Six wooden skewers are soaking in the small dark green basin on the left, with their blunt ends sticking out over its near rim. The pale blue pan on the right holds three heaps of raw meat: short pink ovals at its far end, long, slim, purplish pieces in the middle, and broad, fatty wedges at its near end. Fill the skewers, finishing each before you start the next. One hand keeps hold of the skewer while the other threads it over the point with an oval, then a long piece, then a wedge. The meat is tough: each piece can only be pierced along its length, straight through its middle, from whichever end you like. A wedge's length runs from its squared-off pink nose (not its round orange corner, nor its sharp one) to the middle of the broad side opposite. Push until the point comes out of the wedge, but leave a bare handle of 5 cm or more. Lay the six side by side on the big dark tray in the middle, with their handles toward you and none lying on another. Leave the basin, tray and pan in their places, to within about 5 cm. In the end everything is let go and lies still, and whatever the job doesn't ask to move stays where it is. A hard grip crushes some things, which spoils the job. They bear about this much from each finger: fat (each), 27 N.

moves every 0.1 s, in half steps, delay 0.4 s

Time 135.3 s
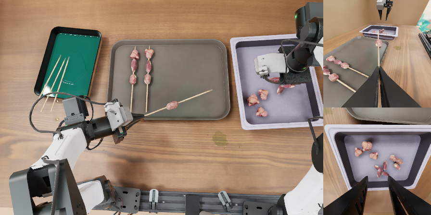C572 R578689331499600504497496600042 L473695304588534534536499407003

R488544495494494506500
R487538489491494507500
R487534487489494507500
R487530489489494507500
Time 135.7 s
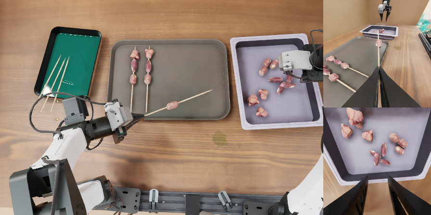C572 R593694335499600504502496600042 L473695304588534534536499407003

R487530489491496507500
R489526491492496505500
R491518491494498504500
R494510496
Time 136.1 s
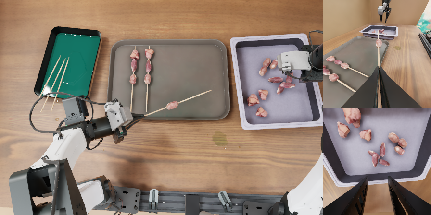C572 R593695335499600504501496600042 L473695304588534534536499407003

R494504498
R496502500
hold
hold
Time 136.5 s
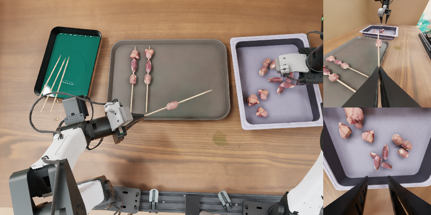C572 R592698334497600501500499600042 L473695304588534534536499407003

R498502500500500500494
R498502500500500500494
R494514498498502498500
R492524497498502494500
R492542499498502494500
R498552500498504494500
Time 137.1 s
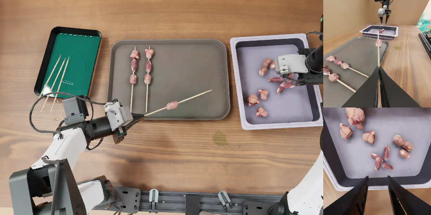C572 R592699333496600500500500600039 L473695304588534534536499407003

R506550498498504494500
R508544497498504496500
R508532499498504494500
R508524501500504494500
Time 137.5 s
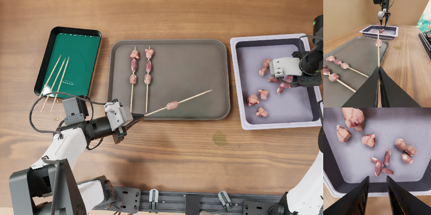C572 R589704334497600501499499600037 L473695304588534534536499407003

R510516501500504494500
R510510499500504494500
R510504499500504496500
R510502501498504496500
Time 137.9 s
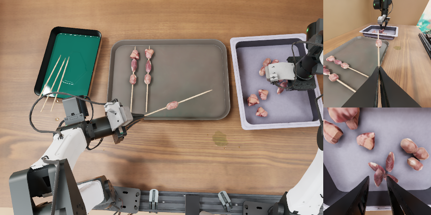C572 R589711334497600500499500600037 L473695304588534534536499407003

R510500501500504494500
R510500503500504494500
R510496503500504496500
R508496501
